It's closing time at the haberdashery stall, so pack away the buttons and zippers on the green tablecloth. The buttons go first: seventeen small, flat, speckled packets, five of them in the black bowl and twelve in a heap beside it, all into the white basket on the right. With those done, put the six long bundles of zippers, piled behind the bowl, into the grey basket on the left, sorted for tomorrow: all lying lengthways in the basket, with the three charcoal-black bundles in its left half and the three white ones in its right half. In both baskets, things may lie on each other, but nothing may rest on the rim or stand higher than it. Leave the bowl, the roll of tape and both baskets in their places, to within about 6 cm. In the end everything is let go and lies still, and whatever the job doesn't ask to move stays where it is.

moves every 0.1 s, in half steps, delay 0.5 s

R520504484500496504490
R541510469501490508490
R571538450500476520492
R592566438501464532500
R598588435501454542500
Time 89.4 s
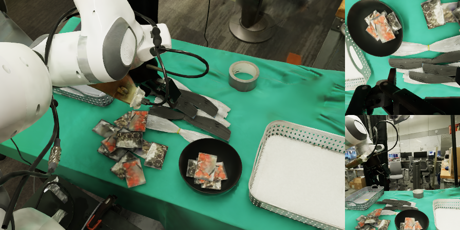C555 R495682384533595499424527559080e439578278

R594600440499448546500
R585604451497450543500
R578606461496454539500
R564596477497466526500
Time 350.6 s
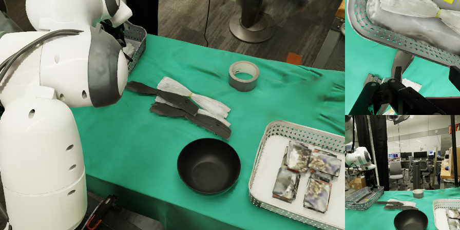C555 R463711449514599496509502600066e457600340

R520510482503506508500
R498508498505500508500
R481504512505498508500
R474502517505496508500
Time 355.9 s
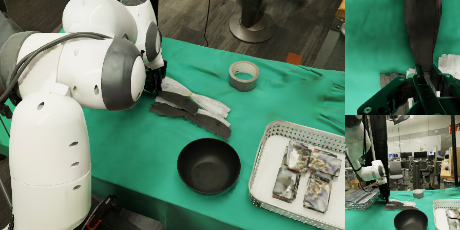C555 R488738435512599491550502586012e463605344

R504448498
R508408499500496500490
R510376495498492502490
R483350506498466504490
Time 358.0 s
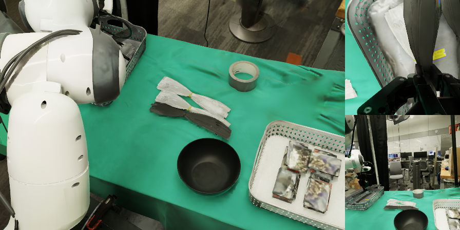C555 R438717458507600501423505563012e454607347

R495562533498494502490
R505548524
R506526519
R504512518
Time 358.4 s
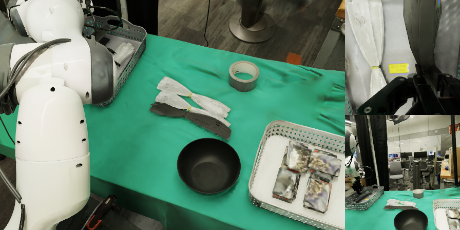C555 R422729467506600500409505542012e449623357

R504502516
R503500514
R503500514502496502524
R503498514502496502524
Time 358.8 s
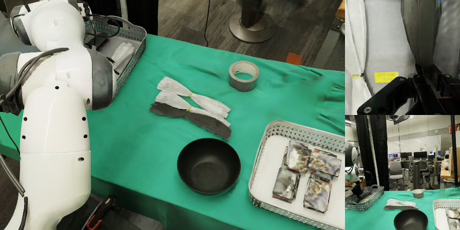C555 R419739469506600499409506541012e447632360

R503500514500496502524
R503500512500496502516
R503500512500496502508
R503500510
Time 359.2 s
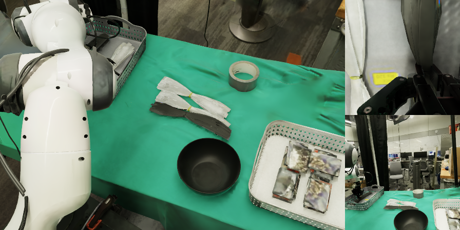C555 R420739469506600499409506541012e447633361

R503504508
R500504504
R498504500
hold
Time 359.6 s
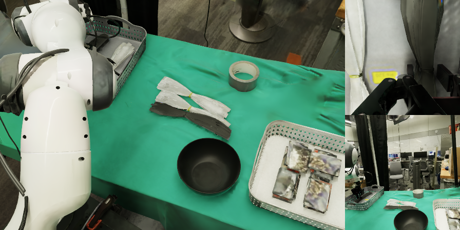C555 R420739469506600499409505541035e447633361

R498500496
R498498496
R496498496
R496498496
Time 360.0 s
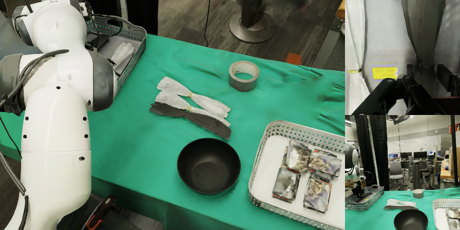C555 R420739471506600500408505539036e447634361

R496498496
R496500496
R498500498
hold
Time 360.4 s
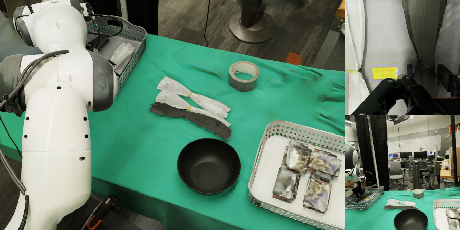C555 R420739471506600500408505539036e447634361

R498468498500500500530
R496436498500500500530
R527408485500508500528
R561388471500516500520
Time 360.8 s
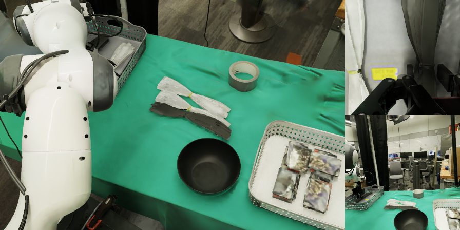C555 R420739471505600499408505539036e447634361

R607394448500540500512
R643408426500562500500
R659428410500582498500
R661442406500592498500
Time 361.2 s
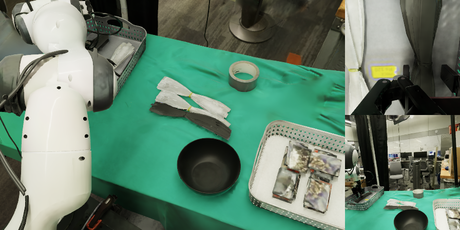C555 R420736471504600500408504540050e448632360

R647454408502598496500
R635462411504600496500
R628466414504602496500
R624470416506602497500
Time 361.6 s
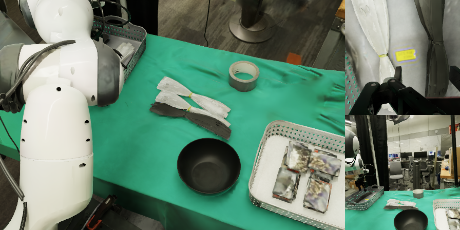C555 R433721469503600499417503556066e453622356

R626470420506602497500
R628472420506602495500
R634474419506602495500
R638476419506602495500
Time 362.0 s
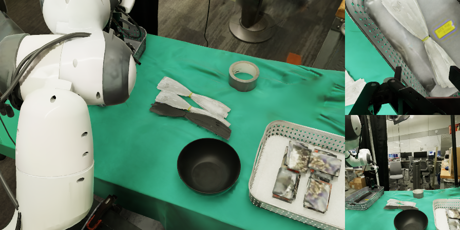C555 R455714460503600497452504587066e459609348

R638480419506594497500
R638484421506586497500
R627490426506564497500
R616496433506546497500
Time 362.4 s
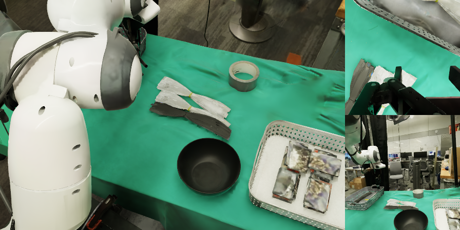C555 R475710452502600496500504600066e462602342

R591510444506530497500
R573522452504518498500
R541520465504512500500
R518512478504506500500
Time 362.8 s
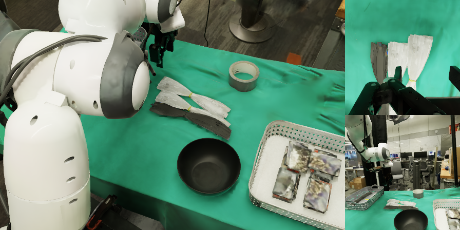C555 R497708442502600496543503590066e466598337

R505506487504504500500
R501502490
R501502490
R501502490
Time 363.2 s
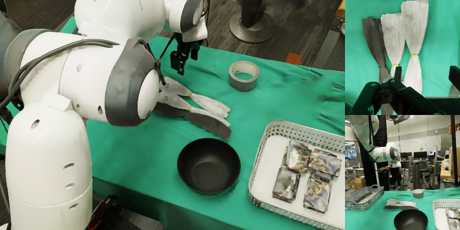C555 R512709436502600496555502583066e470597335

R501502490
R501498490
R501496492
R499494494
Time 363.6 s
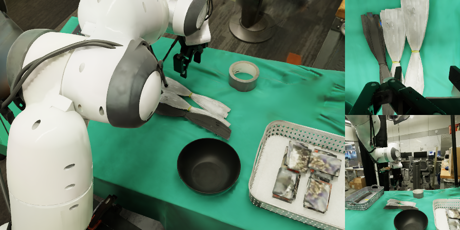C555 R514710435502600496556503583066e470597335

R500496498
hold
hold
hold
